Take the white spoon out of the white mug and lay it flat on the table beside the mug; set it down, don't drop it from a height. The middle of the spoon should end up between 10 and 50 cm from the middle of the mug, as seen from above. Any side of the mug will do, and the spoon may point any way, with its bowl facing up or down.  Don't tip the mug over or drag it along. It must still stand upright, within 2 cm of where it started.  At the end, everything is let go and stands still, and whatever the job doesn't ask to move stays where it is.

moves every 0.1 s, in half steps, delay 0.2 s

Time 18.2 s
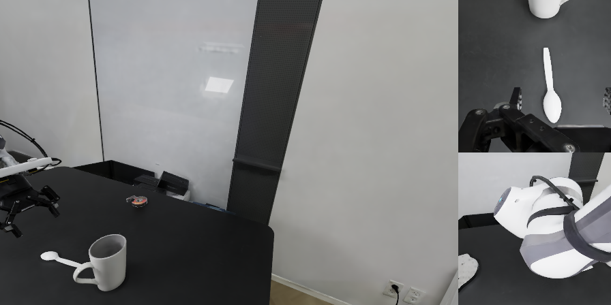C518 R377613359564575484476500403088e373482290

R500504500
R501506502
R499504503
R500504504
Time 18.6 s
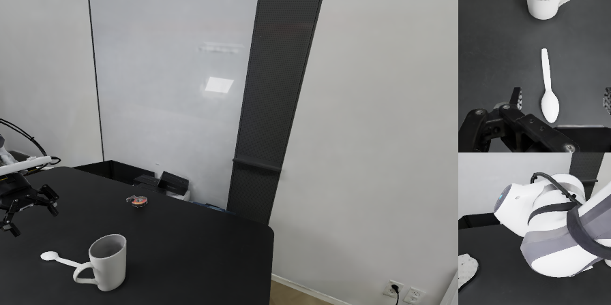C518 R377613359564575484476500403088e374481289

R500504504
R500504504
R500504504
R500504504
R500504504
R498502505
R498502505
R498500505
hold
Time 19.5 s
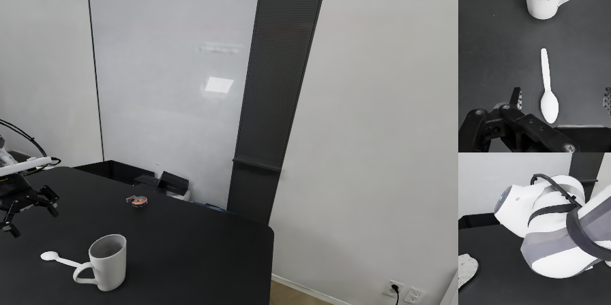C518 R377613359564575484476499403088e373481290

hold
hold
hold
hold
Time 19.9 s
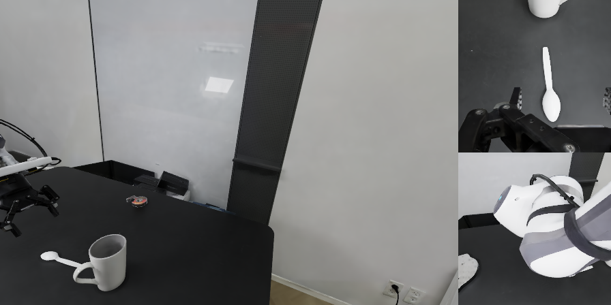C518 R376613359564575484476500403088e373482290

hold
hold
hold
hold
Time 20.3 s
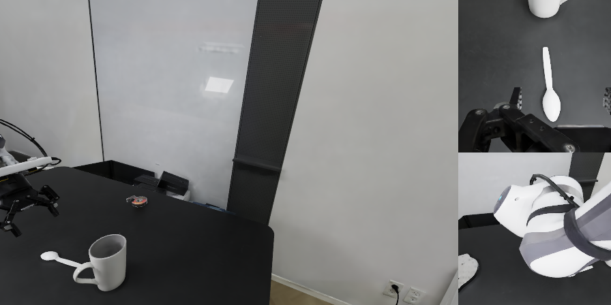C518 R376613359564575484476500403088e373482290

hold
hold
hold
hold
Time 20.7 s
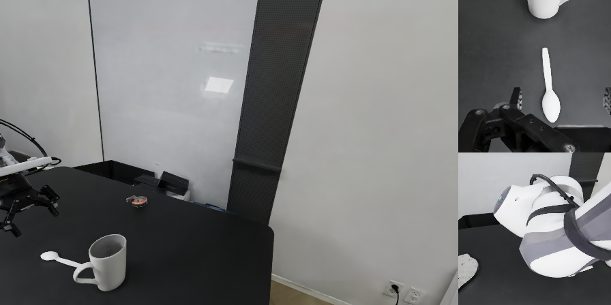C518 R376613359564575484476499403088e373482290

hold
hold
hold
hold
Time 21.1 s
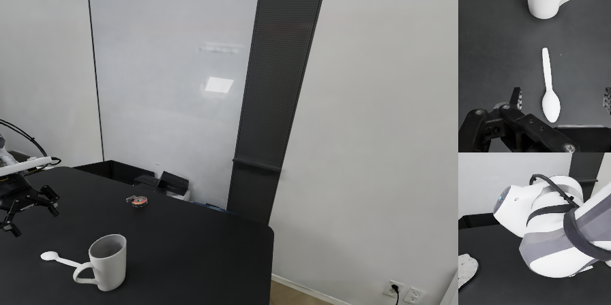C518 R376613359564575484476500403088e373482290

done
